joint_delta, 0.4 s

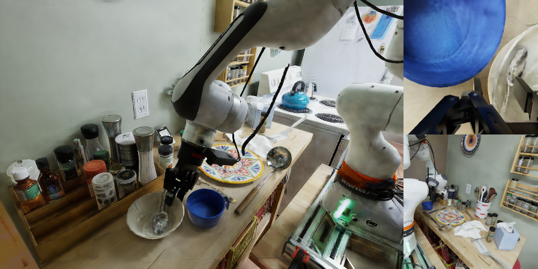R joints 85 19 -39 -136 83 146 -34, 341 419 48, -8 51 -85, -12 84 52, 41. Camera 19 661 460, 62 -64 -45, -70 -71 5

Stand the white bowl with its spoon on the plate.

R480503515499521503471499
